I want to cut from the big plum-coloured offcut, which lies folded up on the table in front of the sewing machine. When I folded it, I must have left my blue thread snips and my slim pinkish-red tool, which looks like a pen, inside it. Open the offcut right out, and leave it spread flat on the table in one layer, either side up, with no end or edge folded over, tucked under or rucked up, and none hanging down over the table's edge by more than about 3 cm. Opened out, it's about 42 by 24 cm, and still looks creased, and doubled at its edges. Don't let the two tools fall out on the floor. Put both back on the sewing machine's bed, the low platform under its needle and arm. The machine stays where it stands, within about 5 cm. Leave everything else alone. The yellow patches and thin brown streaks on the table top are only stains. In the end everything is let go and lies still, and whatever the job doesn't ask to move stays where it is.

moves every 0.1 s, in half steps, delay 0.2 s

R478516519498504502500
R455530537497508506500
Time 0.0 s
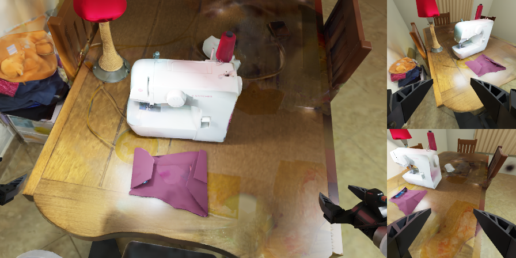C558 R612698325476558578596503527090e603685205 L407695332540559570586502449090e406697224

R421546556497510510487
R409556569497512510488e504532542
R397558573496510513486e509528551
R399562571493512511491
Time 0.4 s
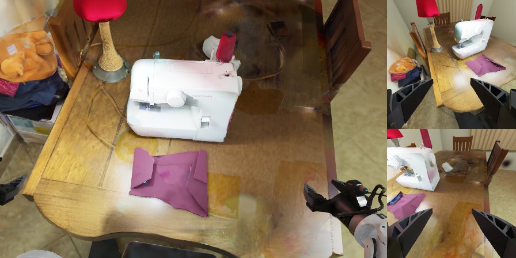C558 R600706336482558580598508517078e603692212 L407695332540559570586502449090e406697224

R397560571495512511487
R395558571496512513491e487546581
R392556562497510508488e486536575
R394558547494508501492
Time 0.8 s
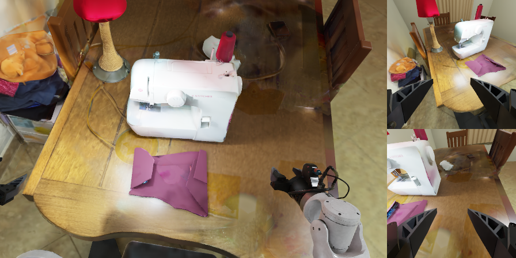C558 R581718351487559580599517504062e600702225 L407695332540559570586502449090e406697224

R382552523496504482492
R373544502499500462495e458538562
R361538487498496458493e450536564
R360538483498494456495
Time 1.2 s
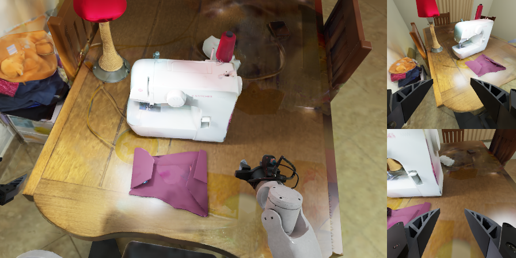C558 R560730357502562578600501497050e591711239 L407695332540559570586502449090e406697224

R358540482496494456493
R360542479496496456495
R364544481496496456493e377532542
R366548480496496454495
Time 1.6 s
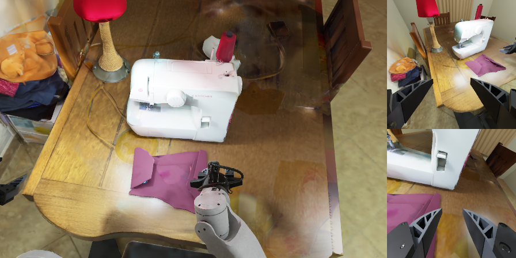C558 R535737354524559578594465498041e574719250 L407695332540559570586502449090e406697224

R407550483496496474500
R443554482497496494500
R480540489
R484532490e479504479
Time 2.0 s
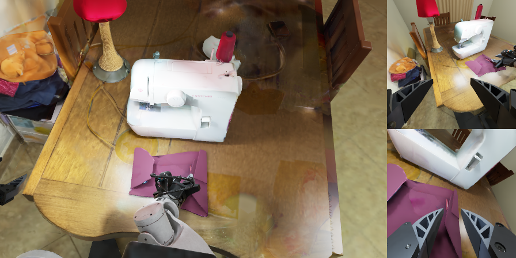C558 R517747350534554577585447500037e556722254 L407695332540559570586502449090e406697224

R493518495e481504478
R497512492
hold
hold
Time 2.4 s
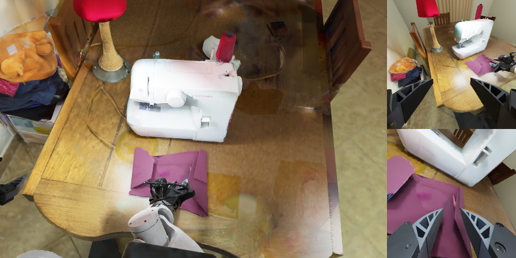C558 R515751349534554577585447500037e555723252 L407695332540559570586502449090e406697224

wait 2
R508504503
R517510504
R529516506
R534518509
R538518509e517500490
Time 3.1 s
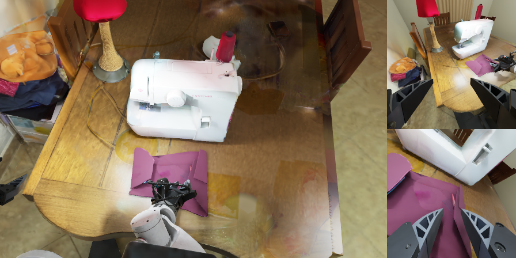C558 R517753349533555577585447501037e557723252 L407695332540559570586502449090e406697224

R535518507500502500500e514500488
R529504502498504500492
R520484501500502500492
R518476501502500500482
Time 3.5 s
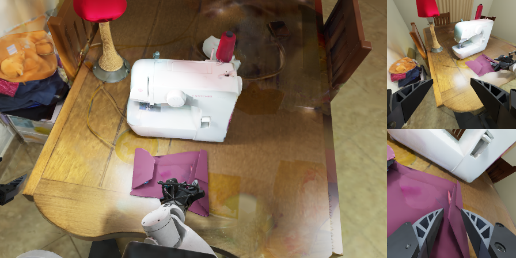C558 R524756351534555576585447500033e560723250 L407695332540559570586502449090e406697224

R520482499500500500485
R522484499500500500478
R522484499500500500485
R514492500500500500492
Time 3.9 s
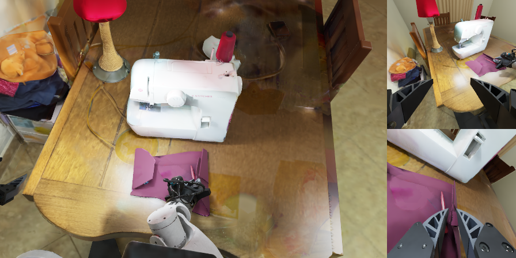C558 R528752351535554577585447499010e563722250 L407695332540559570586502449090e406697224

R504496501500500502492
R500500500500500500492
hold
hold
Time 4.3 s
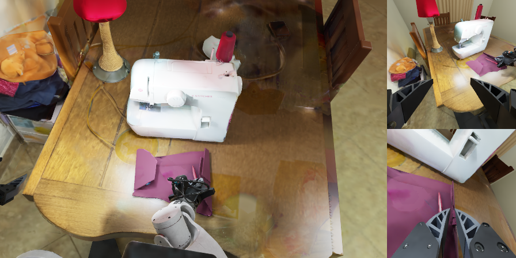C558 R529751351535554576585447499009e565722249 L407695332540559570586502449090e406697224

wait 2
R506494499500500514492
R514490500498500531492
R529484502498500543492
R535480503499500553492
R543482502500502555492
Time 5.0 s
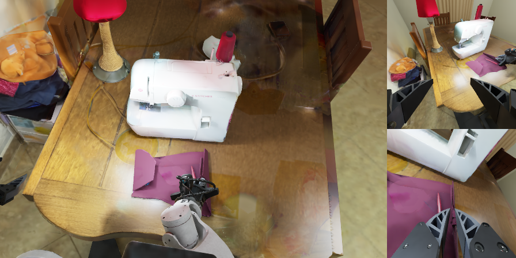C558 R531750351522562576594465501009e571721246 L407695332540559570586502449090e406697224

R545486502499504553492e582466468
R545492502499502553492e580460467
R547494504499500551492
R549500501499502551492
